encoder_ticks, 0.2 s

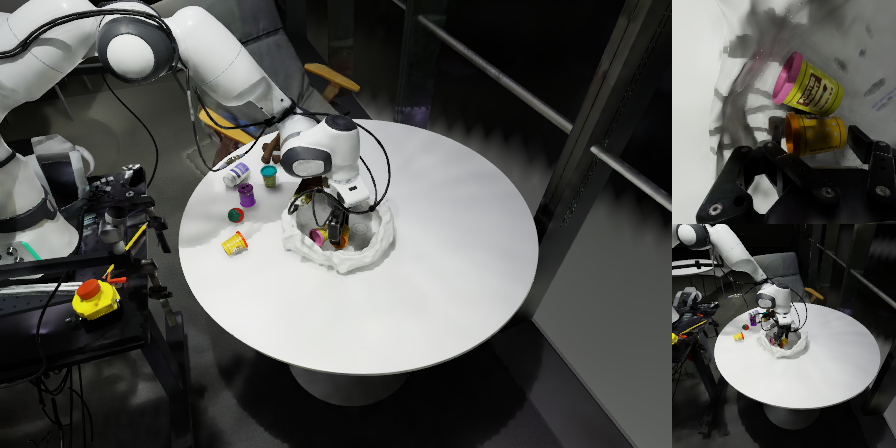R joints 7 59 -9 -88 13 147 22, 680 -18 30, 0 0 -100, 52 85 0, 68. Camera 452 -835 901, 18 69 -70, 97 -26 0
2123,2719,1942,1052,2198,3716,2300,68

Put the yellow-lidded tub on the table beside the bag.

2123,2719,1942,1052,2198,3716,2300,28
